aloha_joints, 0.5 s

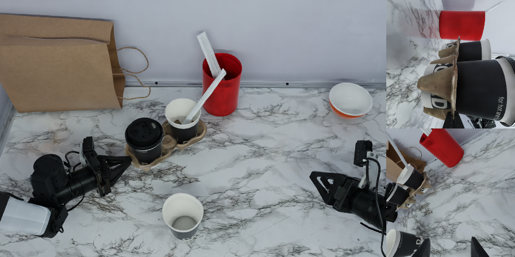R joints 13 80 35 18 -24 35, 368 -246 152, 71 58 -40, 21 -72 -67, 40. L joints -12 121 46 64 43 -87, 436 189 91, 57 -81 -14, 13 -8 99, 3. Camera 2 0 864, 57 3 -82, 3 -100 -2
[-0.203, 2.109, 0.799, 1.109, 0.742, -1.515, 0.03, 0.226, 1.388, 0.616, 0.307, -0.426, 0.617, 0.43]

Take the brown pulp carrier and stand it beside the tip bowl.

[-0.203, 2.124, 1.024, 0.910, 1.026, -1.436, 0.02, 0.147, 1.720, 0.872, 0.381, -0.922, 0.787, 0.43]
